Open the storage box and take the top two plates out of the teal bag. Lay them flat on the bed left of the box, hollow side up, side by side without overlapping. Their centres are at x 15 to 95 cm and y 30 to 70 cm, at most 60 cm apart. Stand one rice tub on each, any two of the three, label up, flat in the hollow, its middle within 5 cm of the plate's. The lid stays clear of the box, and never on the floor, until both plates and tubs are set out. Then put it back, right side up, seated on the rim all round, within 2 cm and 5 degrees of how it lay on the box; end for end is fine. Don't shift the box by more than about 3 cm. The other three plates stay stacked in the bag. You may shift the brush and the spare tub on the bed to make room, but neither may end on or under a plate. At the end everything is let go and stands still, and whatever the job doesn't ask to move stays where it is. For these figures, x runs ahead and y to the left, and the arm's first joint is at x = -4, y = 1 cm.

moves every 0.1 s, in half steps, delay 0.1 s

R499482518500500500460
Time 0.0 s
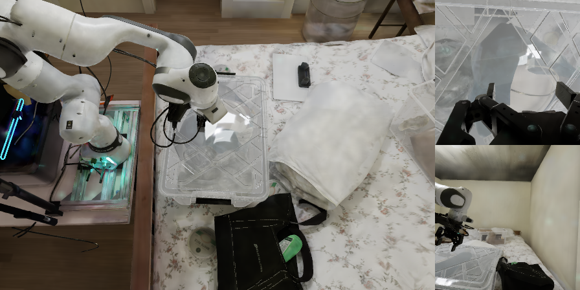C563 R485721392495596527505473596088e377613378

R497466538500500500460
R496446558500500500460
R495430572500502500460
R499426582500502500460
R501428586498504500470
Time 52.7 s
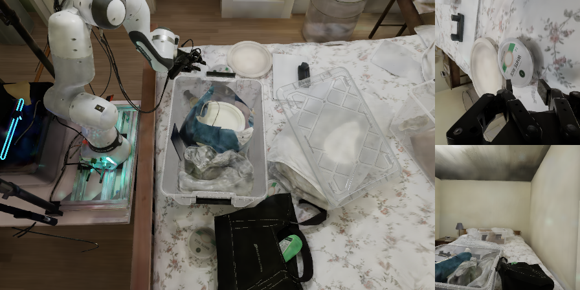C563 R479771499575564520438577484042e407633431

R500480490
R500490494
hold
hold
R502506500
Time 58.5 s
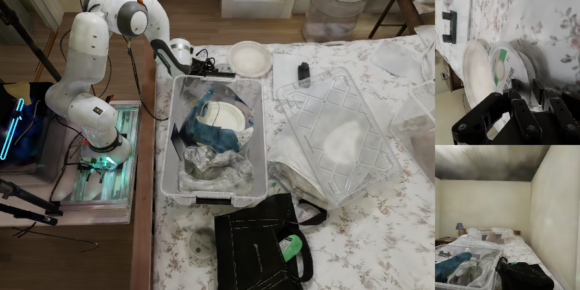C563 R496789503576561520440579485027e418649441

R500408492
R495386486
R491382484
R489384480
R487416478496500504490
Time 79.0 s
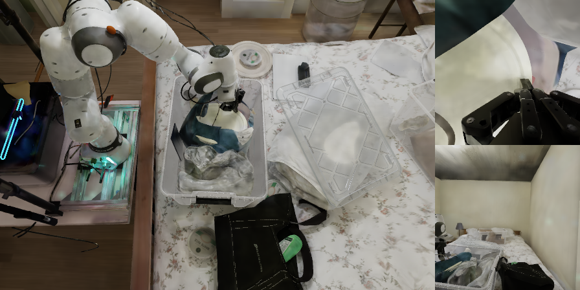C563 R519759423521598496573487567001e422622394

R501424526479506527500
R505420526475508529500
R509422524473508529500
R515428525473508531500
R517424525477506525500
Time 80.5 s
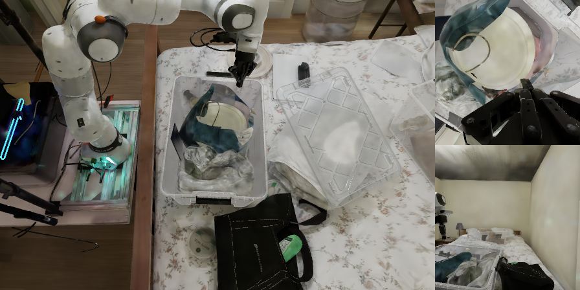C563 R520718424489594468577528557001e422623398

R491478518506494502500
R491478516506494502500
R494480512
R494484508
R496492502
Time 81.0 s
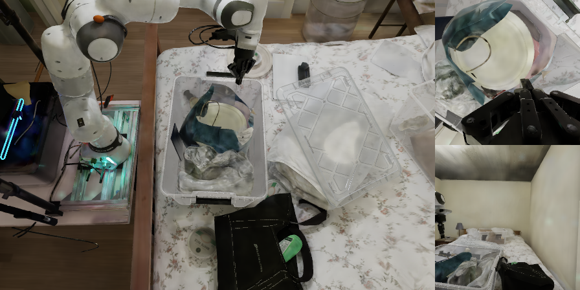C563 R520716426490595469575528560001e421623398

hold
R500504498
R500506498
R500506500
R500506500
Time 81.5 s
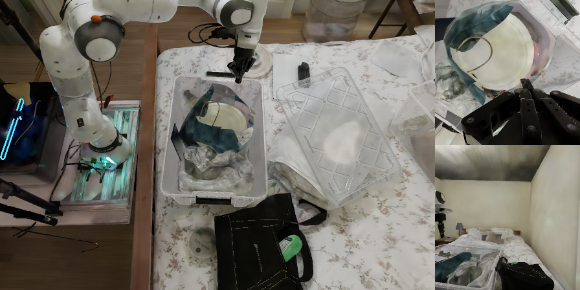C563 R519714426489595470575527561001e420622398

R500506500
R500506500
R500504500
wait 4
R500530494508500490540
R501558486519498483540
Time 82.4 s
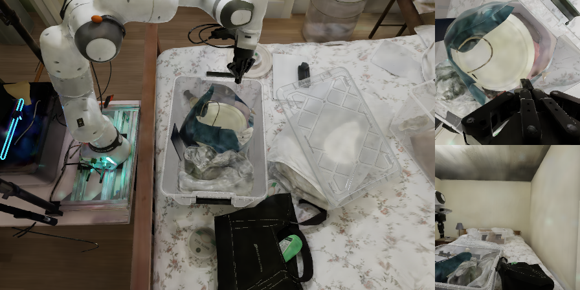C563 R519715426489595471575527561002e420622397

R497574480523498479540
R487582474525496479532
R481580473525494479524
R481578475523494479514
R481578481519496483505
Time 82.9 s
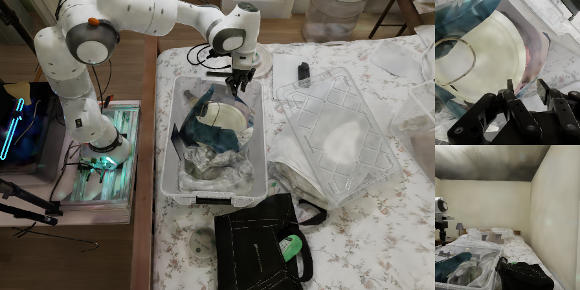C563 R521731424499599483576512564043e418620394

R483580485514496487500
R486580492510496488500
R492580496508496492500
R498578498506498494500
R504572500504498496500
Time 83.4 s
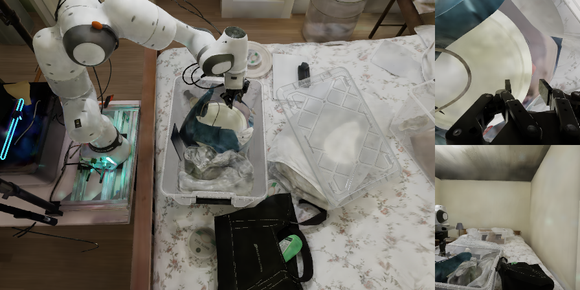C563 R517747421505599490576503565045e418620393

R508562500
R510542500
R510534500
R512528498
R512524498
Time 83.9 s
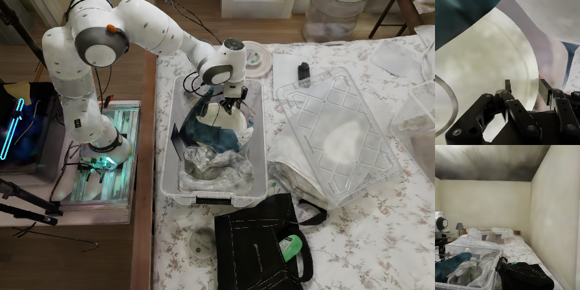C563 R517757421505599491576502566045e423623394

R510524496
R510522496
R510522496
R510524496
R508522496
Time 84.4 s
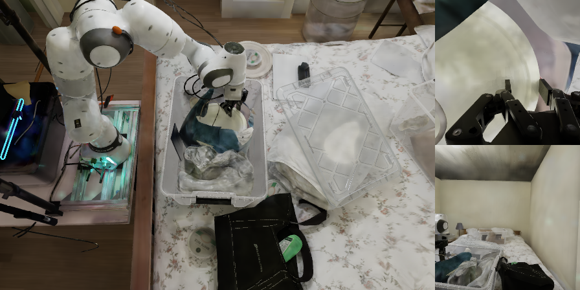C563 R518761421505599491576502565045e425624395

R508520496
R506516494
R506512494
R506508496
R506506496
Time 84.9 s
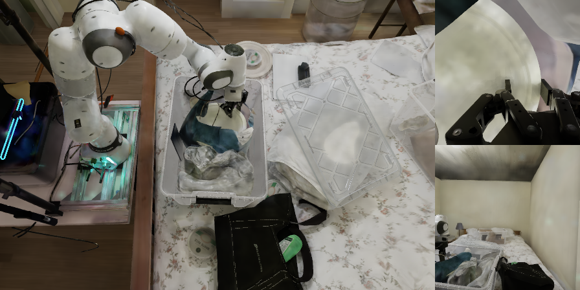C563 R518762421506599491576501565045e427625395

R506506496
R504506496
R504504496
R502504498
R500504498
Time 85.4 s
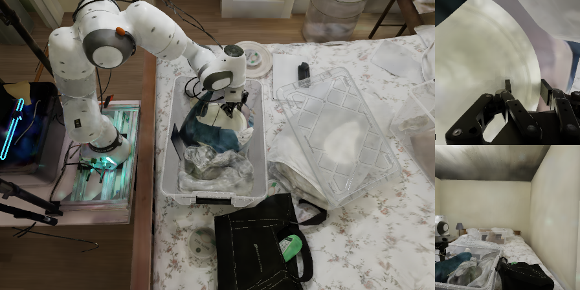C563 R519763421507599492576500565045e427625396

R500504498
R500504498
hold
hold
hold
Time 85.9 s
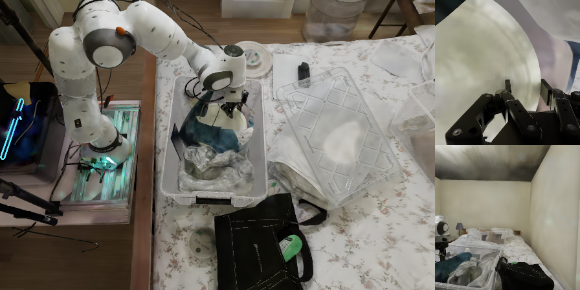C563 R519763421507599492575500566045e427625396

hold
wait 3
R500502498500500500460
R500502498500500500460
R498504498500500500460
R494504496498500502465
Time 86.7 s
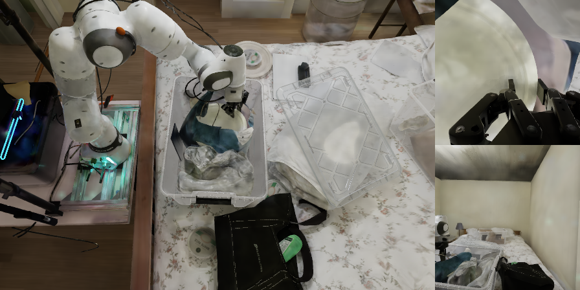C563 R519763421508599492575499566035e427625396

R494504496498500502466
R494504496498500502466
R494504496
R494504498
R494504498
R494504498
R496496504500502502490
R498488508502502500490
R499480516504500498490
R501470522504500496490
R503460528
R503452532502502500490
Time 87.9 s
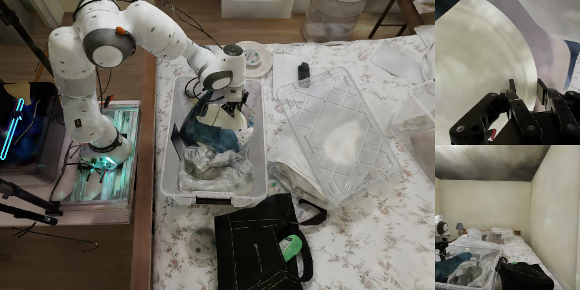C563 R519762422509599492574499567034e427625396

R503442528494504510490
R501432524483506521490
R503424522475508529470
R507424520471510533473
R511426518469512535476
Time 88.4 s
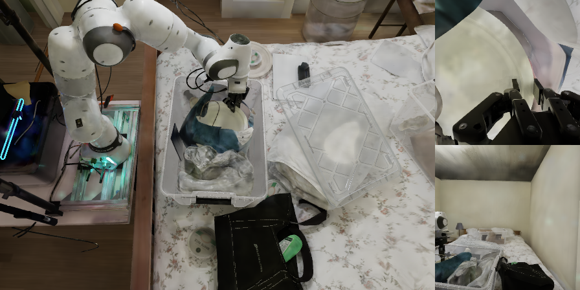C563 R519755423499599484573512567024e427626398

R513430516467512535478
R513416516471512529480
R513400516477510521481
R511370516486510513481
R505344514490508506490
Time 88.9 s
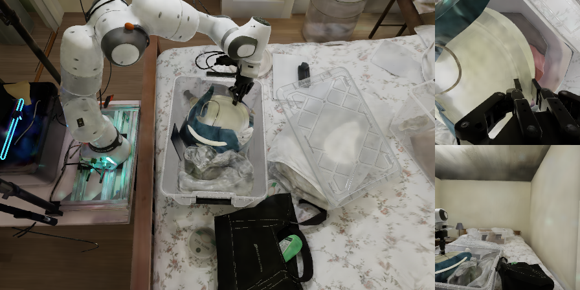C563 R519746424481593469571535562020e433631402

R501322514494508502490
R494356512496506502490
R488350512
R484390509
R484418507
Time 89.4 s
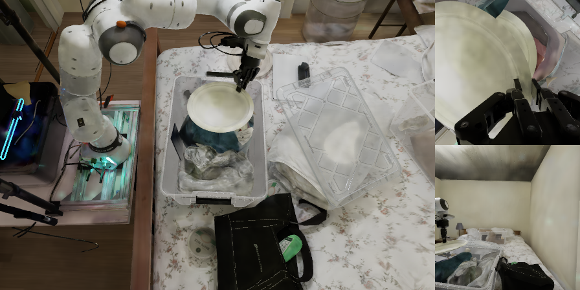C563 R522724425478591466572539558020e431630402

R482444507
R482458507
R482460507
R482460507
R484464507
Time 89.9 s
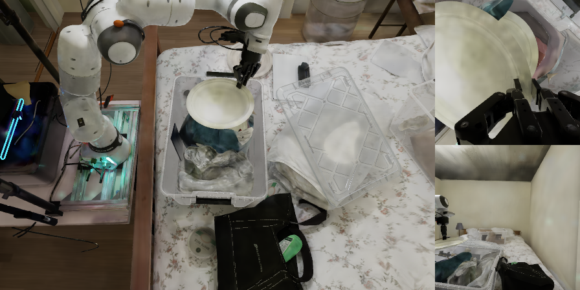C563 R522719425478591466572539557020e431629402

R488472506
R490484504
R494496502
R496504502
R498506500
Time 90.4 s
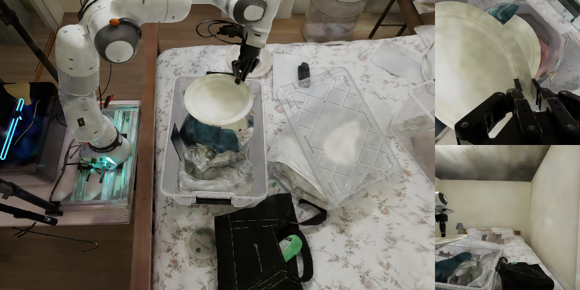C563 R520714426477591465572540557019e429628402

R498508500
R498508500
R498506500
R500506500
R502504502
hold
R502502502
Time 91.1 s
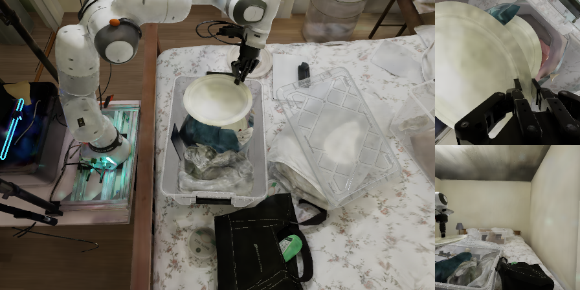C563 R520715425477591465572540557019e429628402

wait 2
R497502528502514498490
R490502554502530498490
R485500576500544496490
R483498589498552498490
R481496595498556498490
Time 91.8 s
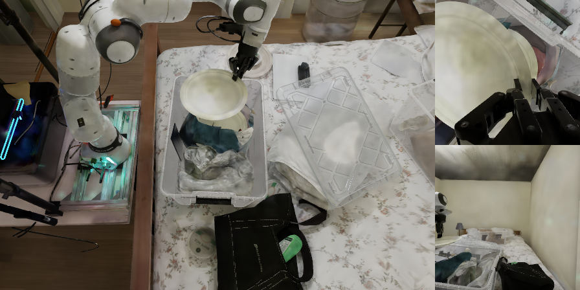C563 R518715431474592471577538551019e429629402

R482496599496558500490
R482496597496560500490
R482498597496558500490
R482502597496556500490
R482504597494556502490
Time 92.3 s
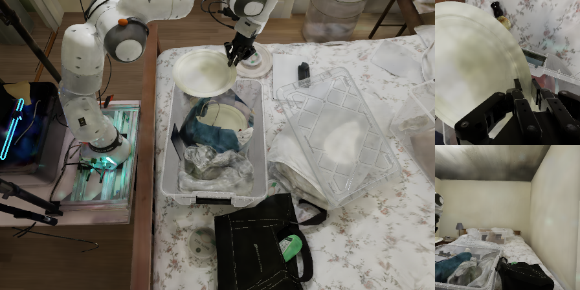C563 R513716450466593484591537520019e432632406

R482506597494554502490
R482510597496552500490
R482514597496550500490
R486516598496548498490
R488522600496546498490
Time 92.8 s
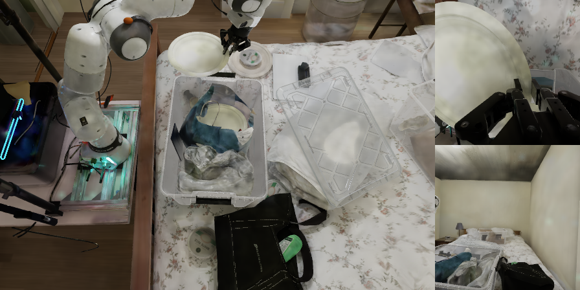C563 R508718467461592495592538491019e433634410

R488526602496544496490
R488528600498542496490
R489536596498540496490
R487544592498540498490
R485550586498538498490
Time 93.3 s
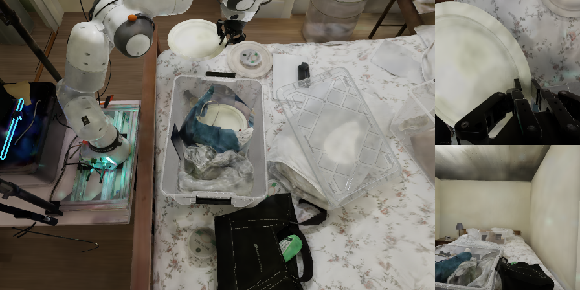C563 R504722485462592505588538470019e433636414

R485566574496534498490
R488578562496528498490
R490584552498526498490
R493592538498520500490
R495596524498514500490
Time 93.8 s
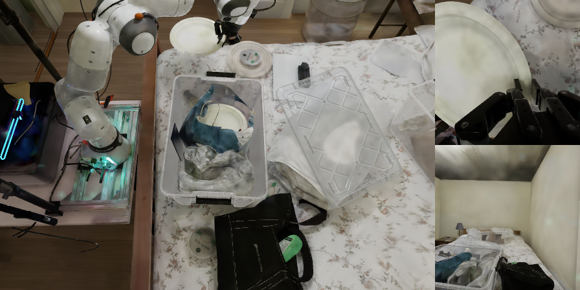C563 R501734497464592511581537456019e434640419

R497596516498510498490e503528534
R500596512498508498490e503530536
R502598510498506496490
R502596508
R504598504
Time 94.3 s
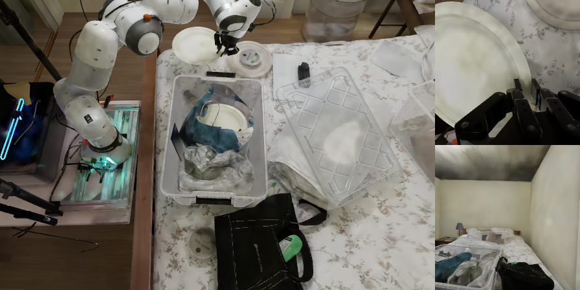C563 R501752499463592513578538451019e436645423

R504600502
R504598502
R504598504
R504596506
R504590506
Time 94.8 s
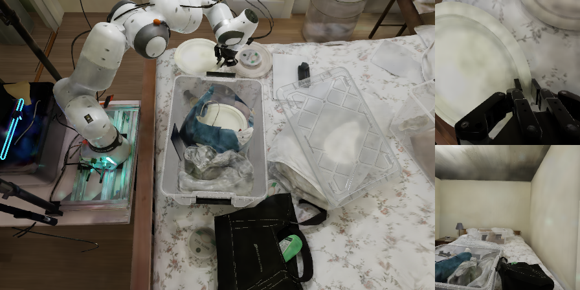C563 R500770498464592513578538450019e439652427

R504570508
R506558510e503538528
R507548514e501536528
R509542514
R512534512
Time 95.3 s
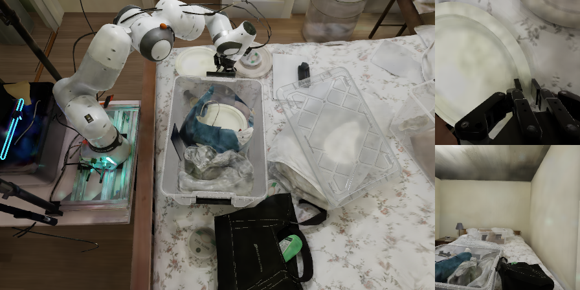C563 R499782498463592513577538450019e441658429

R512530512
R512528510
R514526510
R512526510
R512526510
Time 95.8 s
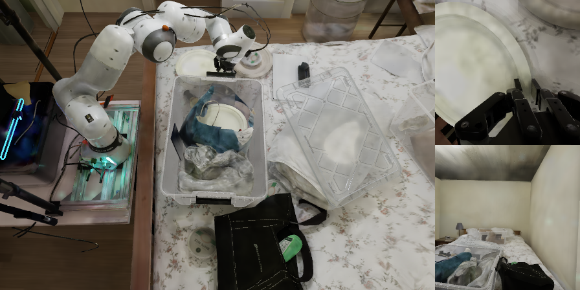C563 R499788498463592513578538450019e442661431

R512524510
R512518510
R512514510
R510508510
R510506510
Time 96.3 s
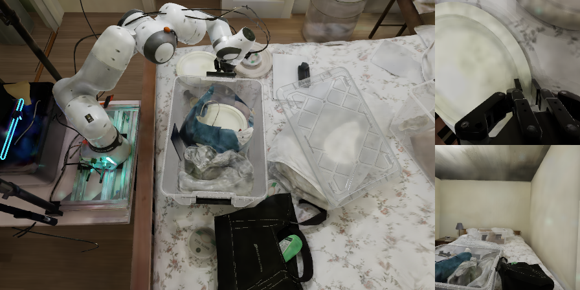C563 R500790498463592513578538450019e442663431

R510506510
R510506510
R508506508
R506506506
R504504504
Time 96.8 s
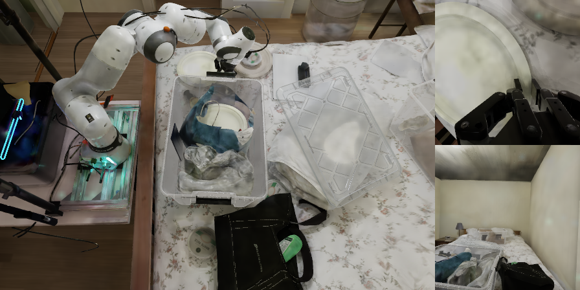C563 R500791499464593513579537450019e442663432

R502504500
hold
hold
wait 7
R500502498498500502518
R500502498498500502518
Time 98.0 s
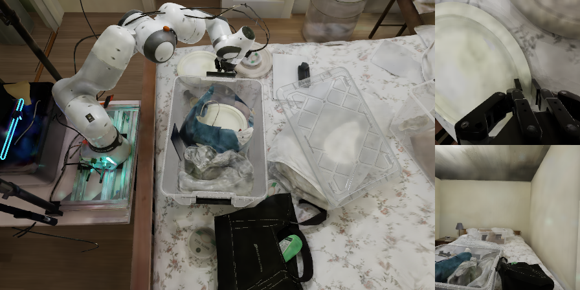C563 R501791500465593513579536451019e442664433

R500502498498500502518
R500498500500500500510
R500490504
R500484506
R498484504
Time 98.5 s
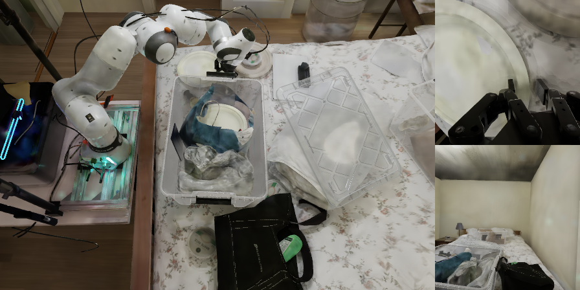C563 R501793499465593512579536451037e442665433

R496488502
R494490498
R492492498
R492492498
R492494496
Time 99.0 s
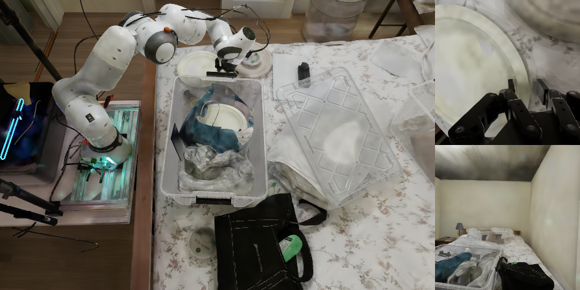C563 R502792500466593513579536451037e442665433

R496482492
R500470490
R506446488
R512428486
R515418483
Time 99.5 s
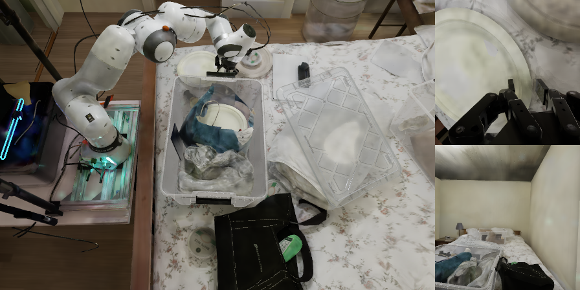C563 R502787501465593513579537451037e441662432

R515414481
R511406480496500502506
R507398482496500502506
R503380486496500502505
R500364488
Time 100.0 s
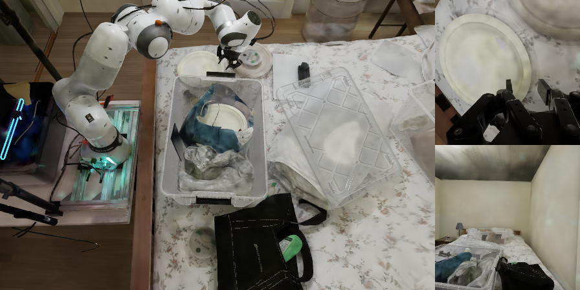C563 R505769499465593513579537451043e439654428

R500352488
R500346488
R499346482
R497350478
R493368468
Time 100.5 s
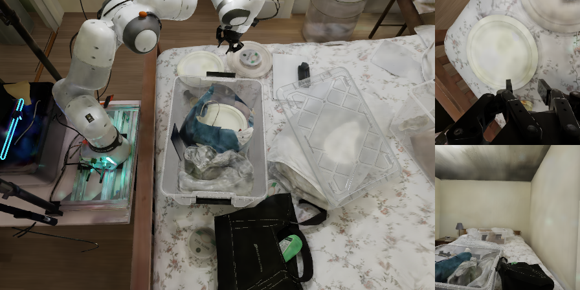C563 R504741498464592513579537452043e434643423

R491386462e465456479
R488410452e461456477
R482426445
R472436443
R466440439
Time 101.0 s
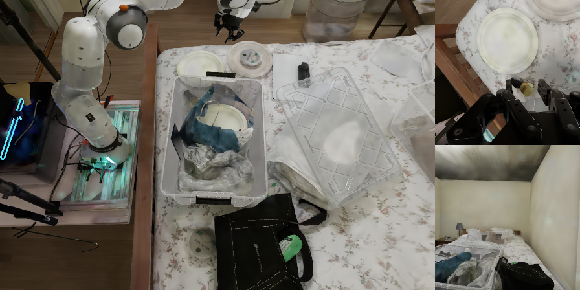C563 R502719491465593512579537451043e427634417

R474460453
R481478469
R489496484
R494506492
R500510496
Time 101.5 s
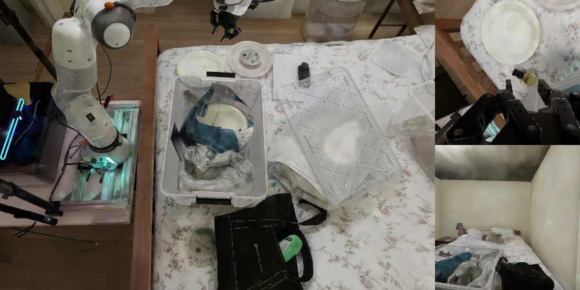C563 R499712485464592513578537450043e423628412

R504506498
R506502500
R508500500
R508500502
R506500502
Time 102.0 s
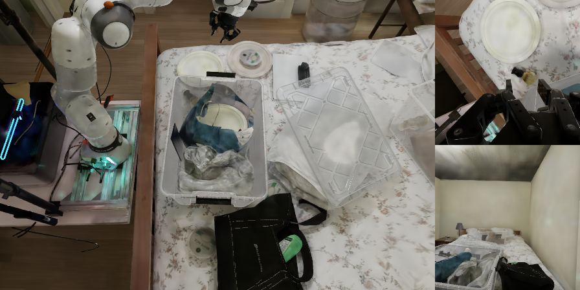C563 R498713484464593512579537451043e422628413

R506500504
R506500504
R506500504
R506500504
R506500504
R516502493500504500500e506502498
R546508456502510502500e516506491
R588518395502522504500e535510477
R634528323504536506500e556516458
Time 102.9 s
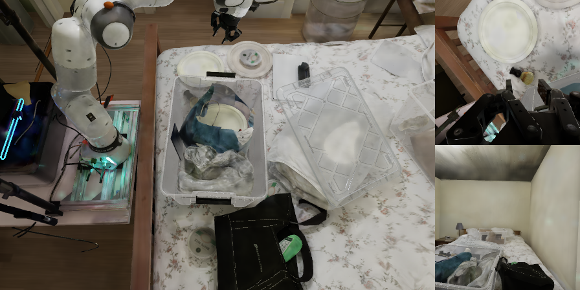C563 R501713481465593512578536449043e423628412

R665534250508550508500e572524439
R621526308510540508500e558520450
R616526268512546510500e564526436
R606528216512554510500e567530420
R574520283512540510500e554526438
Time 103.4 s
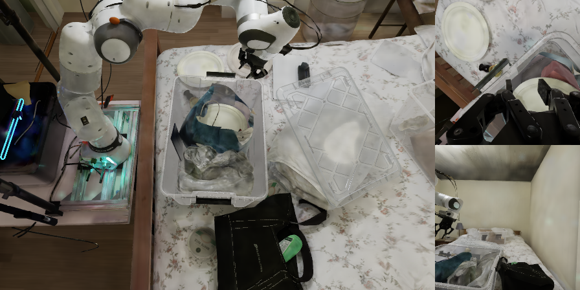C563 R528719436469592523561538430043e433631401

R564524212514550508500e559532412
R541526151516560507500e556536390
R524520235514546507500e543530413
R492522179516554505500e538536387
R487512299512536504500e527528425
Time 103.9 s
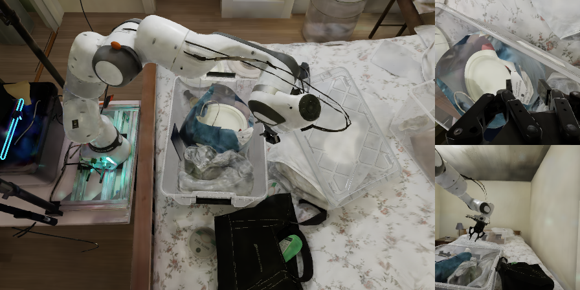C563 R538724374478591536533542415043e441635384

R455516236512546502500e522532403
R414518177512556500500e510536378
R423514245510544498500e508532400
R380514215512550496500e494534382
R348510218510554494500e482534379
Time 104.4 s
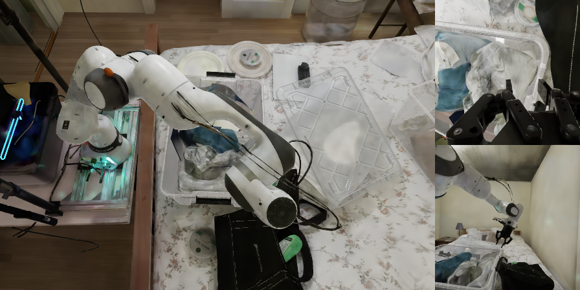C563 R525728317492590543505544410043e443639365

R387506302508540496500e487530411
R359506301508540494500e477532403
R349506314508540494500e471532407
R338506322506538496500e467532409
R349506350506534494500e467530417
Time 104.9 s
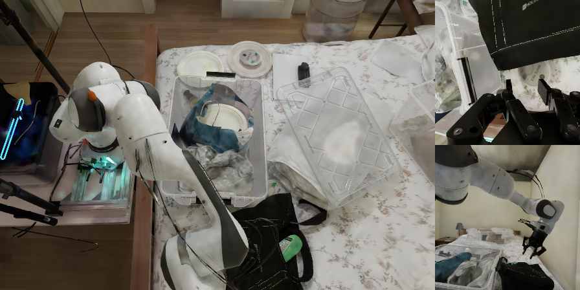C563 R495729272508590543481544412043e438642348

R393504402506524496500e476524439
R451502458506512496500e489518466
R496500494506504498500
R516500511506500498500
R518500513508500500500
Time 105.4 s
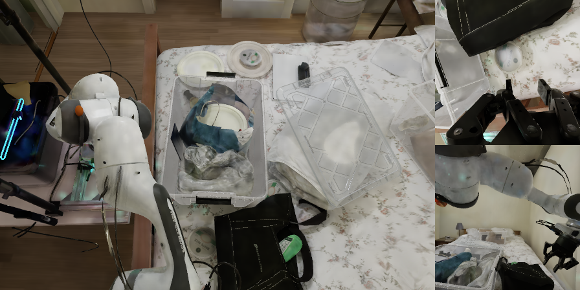C563 R476730254515590542470544415043e433645338

R510502510508502498500
R506500508508502498500
R502500504506504498500
hold
hold
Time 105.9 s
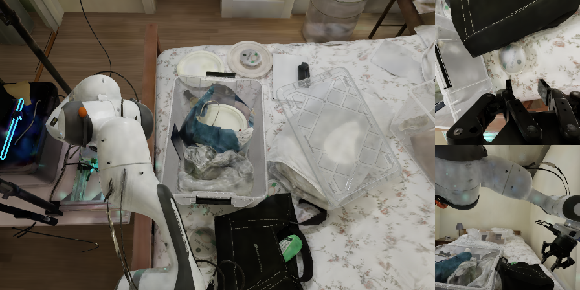C563 R479730256515589544472546416043e434646338

hold
hold
hold
hold
hold
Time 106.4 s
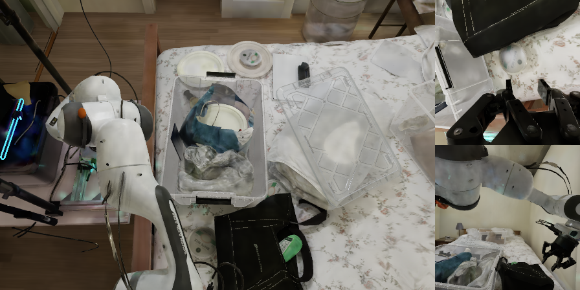C563 R478729256516588544471547417043e434646337

hold
R502530510506500498500
R503558518514498497500
R501572520516498495500
R499588520520498493500
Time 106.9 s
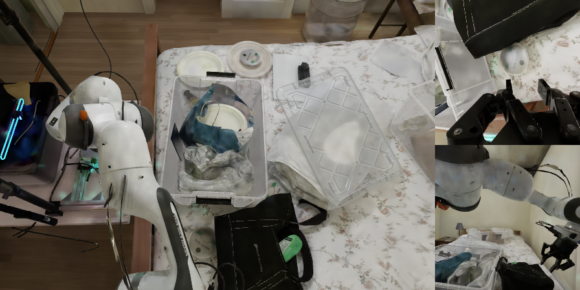C563 R479731257516587546470549418043e434647337

R497594520520496491500
R497588518520494489500
R499588518520492489500
R501586518520492489500
R503582516518492489500
